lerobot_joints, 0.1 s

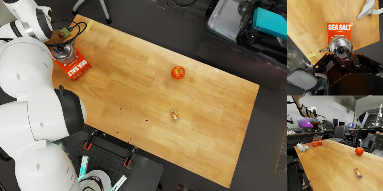R joints 21 39 25 -89 -18 125 -16, 529 461 155, 0 0 -100, -92 40 0, 42. Camera 294 -115 990, 21 9 -97, 41 -91 0
{"j1.pos": 20.7, "j2.pos": 38.6, "j3.pos": 25.0, "j4.pos": -89.5, "j5.pos": -17.9, "j6.pos": 125.0, "j7.pos": -15.7, "grip.pos": 51}

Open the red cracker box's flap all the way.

{"j1.pos": 20.7, "j2.pos": 38.2, "j3.pos": 25.0, "j4.pos": -89.3, "j5.pos": -17.9, "j6.pos": 124.4, "j7.pos": -15.8, "grip.pos": 51}
